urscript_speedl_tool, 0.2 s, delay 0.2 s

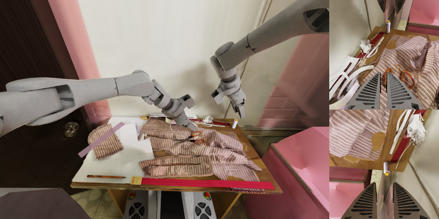R 400 432 570, 51 86 8, -13 -1 99, 46. L 159 497 526, 61 77 20, 31 0 -95, 16. Base. Camera 549, 0 58 82, 100 0 0

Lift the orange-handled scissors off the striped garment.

speedl(in_tool([0.000, 0.000, 0.000, 0.00, 0.00, 0.00]), a=5) # right
rq_move(158) # right
speedl(in_tool([-0.010, -0.002, 0.014, -0.02, 0.03, 0.03]), a=5) # left
rq_move(221) # left
set_base([0.000, 0.000, 0.00])
